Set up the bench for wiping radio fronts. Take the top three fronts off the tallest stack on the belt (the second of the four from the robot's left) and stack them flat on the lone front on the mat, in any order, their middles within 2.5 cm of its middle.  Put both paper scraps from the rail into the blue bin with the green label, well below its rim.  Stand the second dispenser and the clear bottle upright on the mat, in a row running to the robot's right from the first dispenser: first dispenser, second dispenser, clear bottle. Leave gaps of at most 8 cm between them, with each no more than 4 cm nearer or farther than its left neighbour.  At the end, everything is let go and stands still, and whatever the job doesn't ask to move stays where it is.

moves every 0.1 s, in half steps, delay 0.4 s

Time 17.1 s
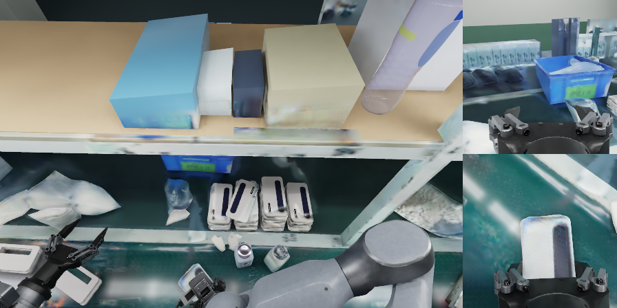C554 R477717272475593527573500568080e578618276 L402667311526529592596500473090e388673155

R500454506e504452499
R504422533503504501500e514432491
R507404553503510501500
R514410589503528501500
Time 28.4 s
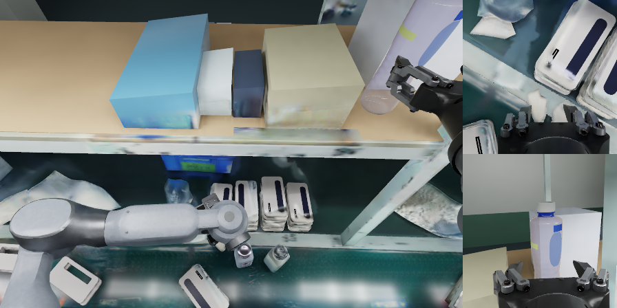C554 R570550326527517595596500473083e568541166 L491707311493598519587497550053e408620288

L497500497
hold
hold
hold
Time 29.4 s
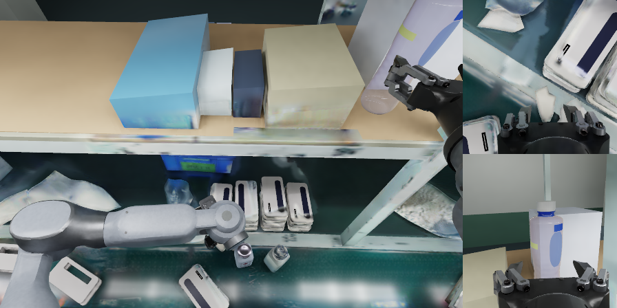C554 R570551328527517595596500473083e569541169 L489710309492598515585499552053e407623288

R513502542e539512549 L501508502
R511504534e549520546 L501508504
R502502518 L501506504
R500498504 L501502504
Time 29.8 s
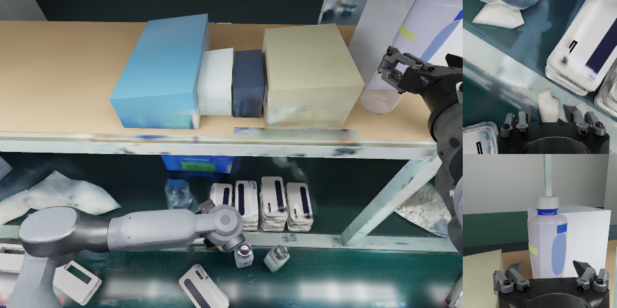C554 R573553340527517595596500473083e578542181 L487717309491598515585499552053e406628287

R502494499
R504496500
R504496499
hold
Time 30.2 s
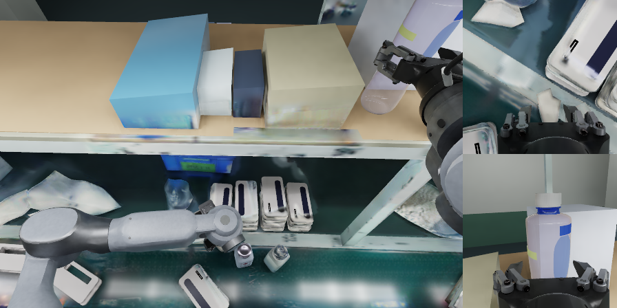C554 R574554344527517595596500473083e583543187 L487717310492599515585499552053e406629287

hold
hold
hold
L500504500
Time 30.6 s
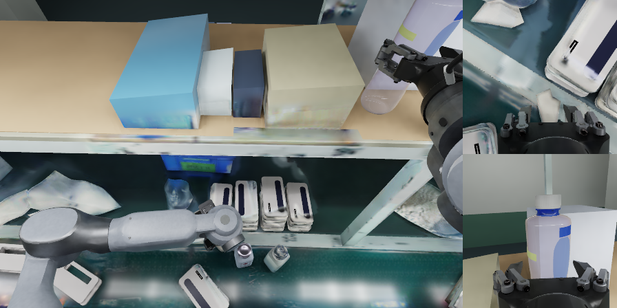C554 R575553344527517595596500473083e583543187 L487717310492598515585499552053e406629287

L500506500
L499506498
L499506498
L499506496
L499506496
L499506496
L499506496
L499506496
L499506496
R500500500500500500494 L499504496500502500494
R500500500500500500494 L499502496500502500494
R500500500500500500489 L497502497498500501489
R500500500500500500489e515510507 L496504495498500501489
R500500500500500500489e515510507 L497504497498500501489
R497502503500500500489 L497504497500500500489
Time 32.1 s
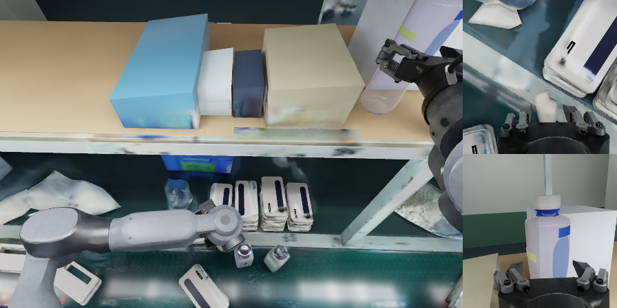C554 R575553344527517595596500473080e583543187 L488717311492598516586498552050e406629287

R496500501500500500489 L496504500500500500489
R498500501500500500489 L496504500500500500489
R500500500500500500489 L496504501500500500490
R500500500500500500494 L496504501500500500494
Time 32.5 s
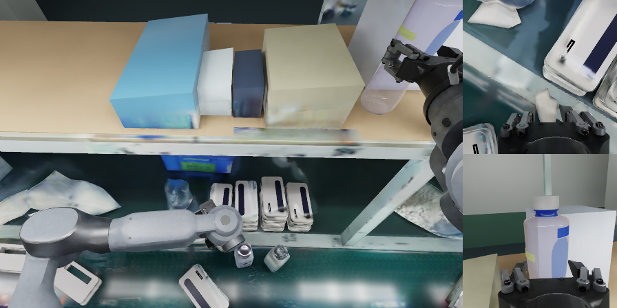C554 R575553344527517595596500472064e585544187 L488717310492598516586499551036e406629287

R500500500500500500494 L496504501500498500494
R500500500500500500494 L496504501500498500494
R500500500500500500504 L496504501500500500504
R498488494500500500507 L494502496500508500507
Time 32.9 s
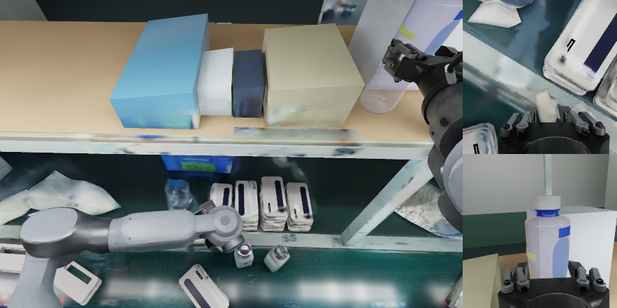C554 R575553344527517595596500473062e585544187 L488717310492598516586499551035e406629287

R498474488 L492502490500516500500
R492468467500492500500e535532479 L488500485501522502500
R485468448502484499500e557556464 L487498481499524503500
R477480427503476501500 L489496481499526503500
R468490414503470501500 L489496483500526500500
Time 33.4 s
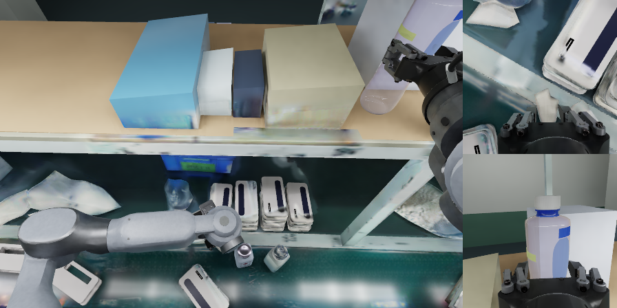C554 R574553344527518595596500473062e586546186 L488717310494598516588498547035e405629286

R470492407503470501500 L493494486500522500500
R470494407501470502500 L493494488500518500500
R472498408501468502500 L498500494500510500500
R476502411503466501500 L496508500
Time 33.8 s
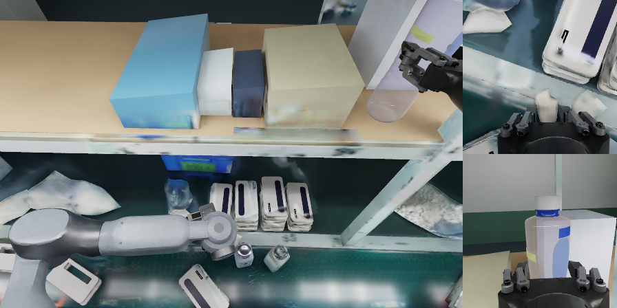C554 R570548330511518598599499488062e597559177 L486717306496598517596499528035e402627285

R488526426503474501500e502572435 L499512503
R502550437500484500500e474546412 L500514500
R521578458497494499500 L498516501
R528590479 L498514501
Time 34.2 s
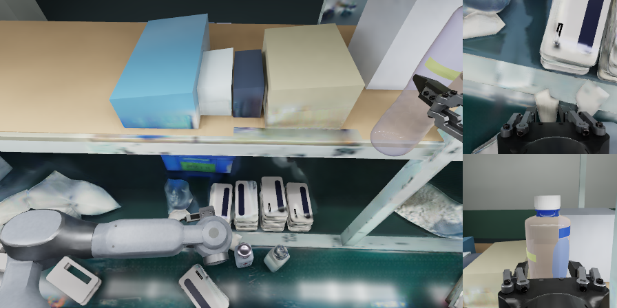C554 R565548313491519598600500509062e606577168 L485717305497598517598499521035e399627285

R523596487e470532443 L497488503504504500500
R523594487496498501500e451506431 L496462506511508500500
R529598487 L496416512518516502500
R526596488 L497386516524520502500
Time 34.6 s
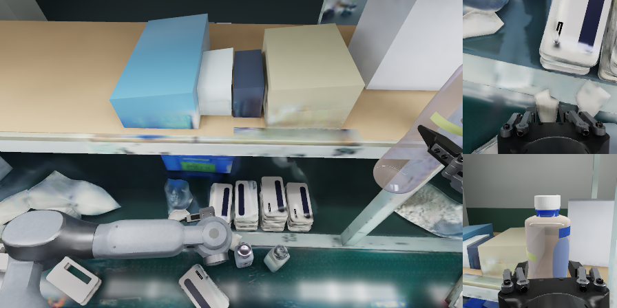C554 R568562302482519596598499519062e604590154 L485718305497598517598499521036e399626285

R517596489498498501500e452490451 L493372539530524502500
R513598489e450474457 L483376551533526503500
R511606490494498500500 L468398580532518501500e452420475
R503604490494496502500 L459422598531512497500e445434467
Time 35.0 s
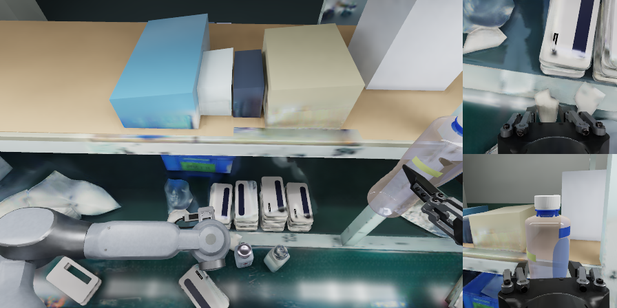C554 R572578300481520596598499520062e598594145 L484708307497597526599499513036e397621285

R497596492499494503500 L445448616530508500500
R491598493501490504500 L443464617525508499500
R485598493501490504500 L442472619523506500500
R483598495500492504500e503482509 L441472622525504499500
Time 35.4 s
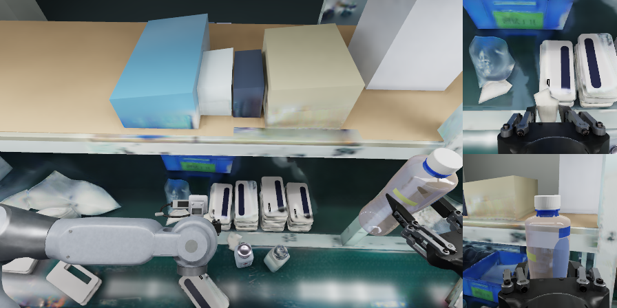C554 R576600298479522595598499522062e591594137 L479684323503587550600498496036e388607281

R475596496501490504500e513476519 L445476623525506497500
R475600494499490503500 L445478623525506497500
R472600493500490504500 L444484625519500499500e483530489
R473596495500490504500 L448490624511498500500e499534503
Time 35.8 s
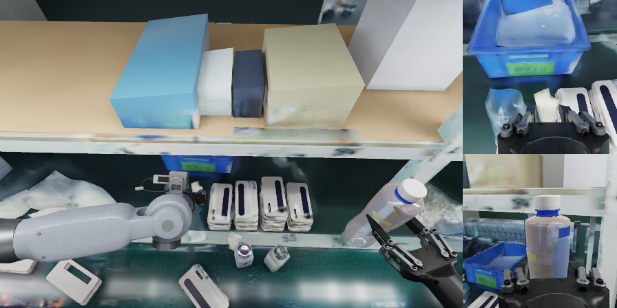C554 R574619297473520594596499528062e591594138 L469678348508575565599499489036e379605274

R478598498499492503500 L454488630508498497500
R482596498501492502500e546492560 L455486634508496497500
R481598494500492504500e548494567 L455492634508496497500
R485602493499492503500 L457496633508496499500e541528530
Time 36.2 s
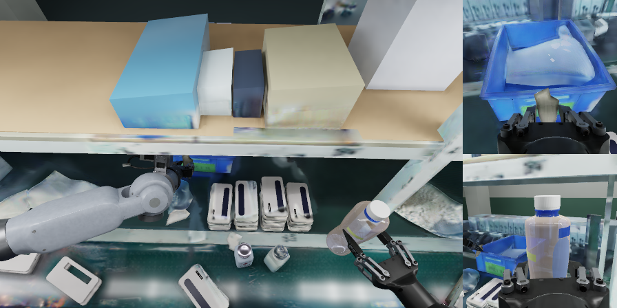C554 R569636296467519592594499534062e596592143 L460674370511566574599501485036e375607272

R487598494 L463522614500496500500e553530534
R490596495498498501500 L475544594491496499500
R492584495 L480562573484496504500
R496576495 L485576557478496504500
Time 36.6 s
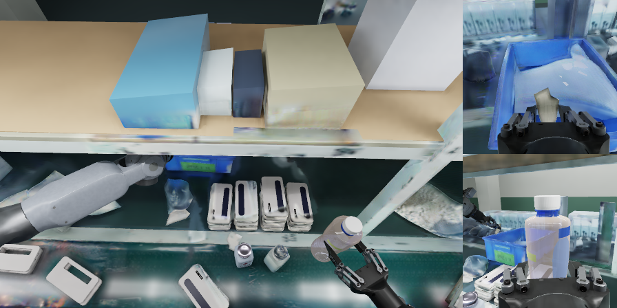C554 R564656296460517590591499541062e605592154 L453673397512562578599500484036e381611276

R500562496 L489578547478498504500
R500552494 L486570543480496503500
R501538497 L485558533488496502500
R499530498 L484546527
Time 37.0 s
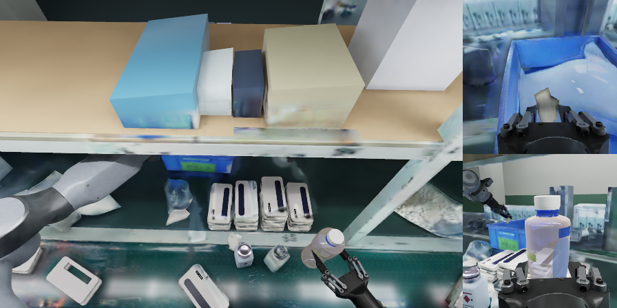C554 R562673295458517589591499542062e613597166 L450683413511568572599500485036e395615284

R500522500 L485542518
R502522499e504520505 L492536514
R502512499e501516497 L498520507
L497506503
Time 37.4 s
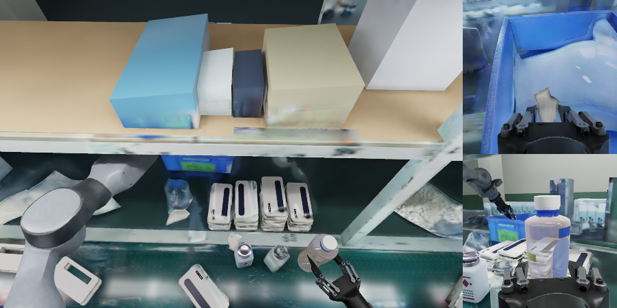C554 R561684295458518589591499542062e616601174 L450698421510577564599499485036e413621289

L499498503
L501496502
L503496501
hold
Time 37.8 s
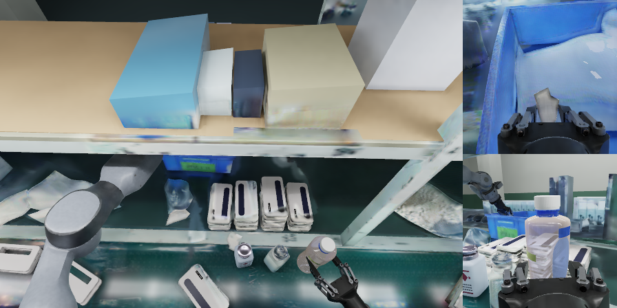C554 R562686294459518589591500542062e617603175 L449703422509577563599500486036e418624290

R499500498500500500527 L501496502500500500525
R501500497500500500527 L500496500500500500525
R502498499500500500520 L501476491506500500517
R500500500500500500506 L499458481510500498500
R509496484e491504469 L506424464516502496500
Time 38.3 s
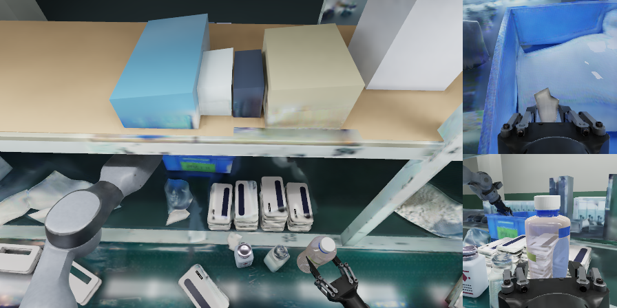C554 R562686294459518589591500542069e617603175 L449703423509577564599499486042e416624290

R517494466e481498449 L512398453519502495500
R524492451 L525388433523504494500
R522488445 L530388421526504495500
R525490442 L549430395511506496500
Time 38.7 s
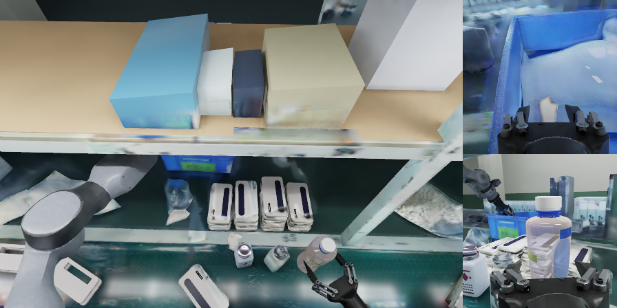C554 R562686294458518589590500543088e616603173 L447697421508573568599501487059e407621288

R525490442e462490433 L563464377497506499500
R521494454e463502435 L568486373494504500500
R521494469 L571496374493504498500
R512498485 L568506373491504499500
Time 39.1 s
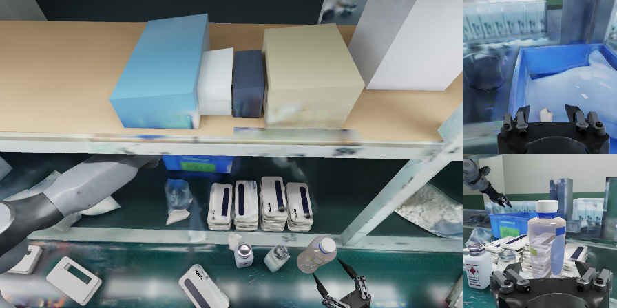C554 R567684282458517589590499543088e611600161 L449674405509561579599500488059e385614279

R507500495e481524466 L567508375494504500500e492530495
Re479534461 L567512375488506502500e503532501
L571522374477508502500
L573520379472512504500
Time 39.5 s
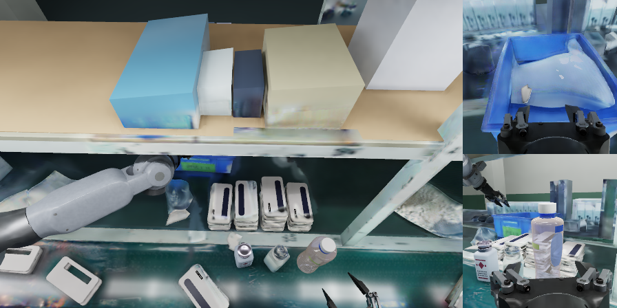C554 R570682276458518589591499543088e605599152 L460673383510564576599500487059e379613275

Re480530469 L572520382470514507500
Re472542459 L567522388469514507500
R503496501 L569526387469514507500
L567532392469514507500
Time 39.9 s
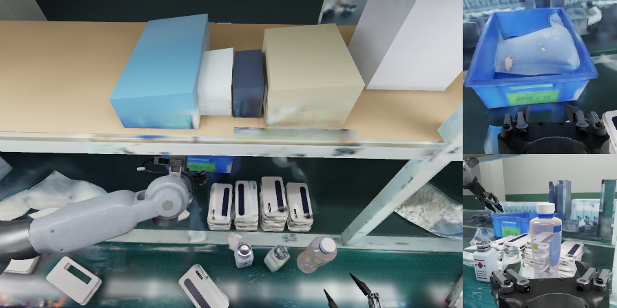C554 R571683275458518589591500542088e602603147 L474678354511576564599500483059e382616277

Re476536470 L569540393467514508500e562472530
Re472546464 L561560418463510509500e574476533
L549580442462508514500
L533588469466504512500
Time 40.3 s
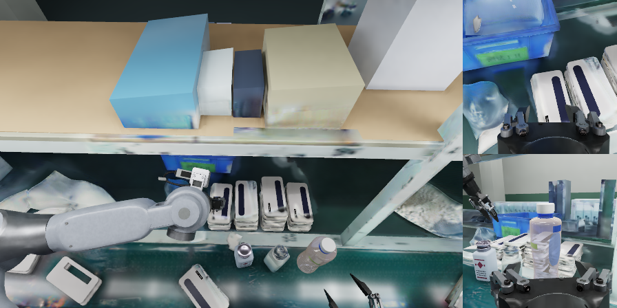C554 R571682275459518589591499542088e600607143 L488685329512590543596500473059e392614282

L527586481470504511500
Re478536476 L517564494477500508500e548540510
Re476536475 L514546497485500506500
L508522499492500501500
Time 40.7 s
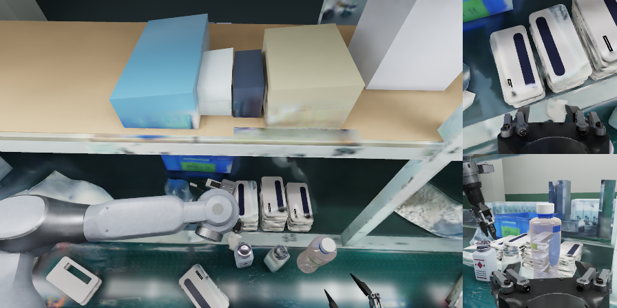C554 R571682275459518589591499542088e597610140 L498697315508598520594500467059e404613287

L504508499
hold
hold
hold
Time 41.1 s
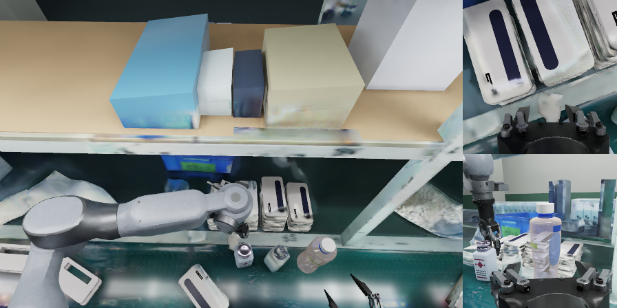C554 R571682275459518589591499542088e595614137 L502709313502600506594500465059e413621289

hold
hold
hold
hold
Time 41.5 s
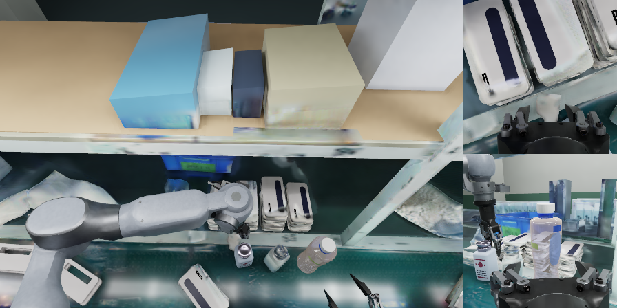C554 R571682275458518589591499542088e594614137 L502709313503600505594499465059e413622289

L502514499496498501500
L504530499494498502500
L508536497492498503500
L508532497492498503500
L504524499
L504514499
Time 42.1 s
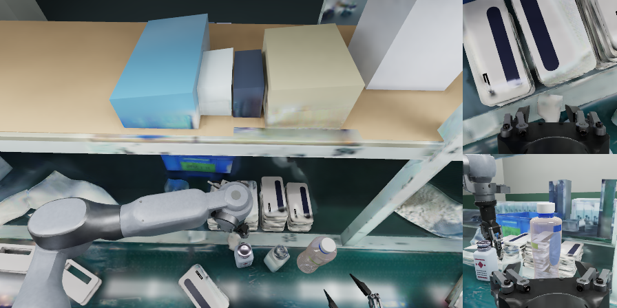C554 R571682275458518589591500542088e594615137 L502711313502600504594499466059e414624289

L504510499e506482504
L504510499e506476504
L498506501
L498506501
